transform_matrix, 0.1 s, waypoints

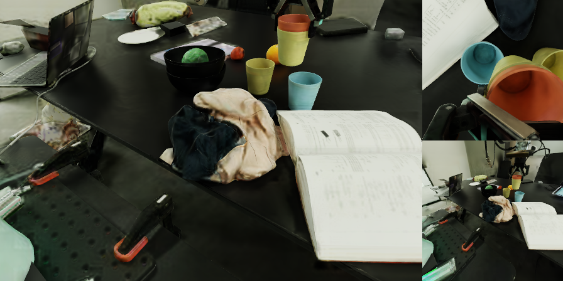R 697 -24 180, 3 1 -100, 3 100 1, 78. Camera 54 -321 375, 61 53 -59, 64 -77 -3
matrix: -0.999 0.027 0.026 0.697 0.028 1.000 0.009 -0.024 -0.025 0.009 -1.000 0.180; gripper: 0.078

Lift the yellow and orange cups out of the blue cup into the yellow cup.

matrix: -0.999 -0.043 0.000 0.692 -0.043 0.999 0.004 0.026 0.000 0.004 -1.000 0.186; gripper: 0.037
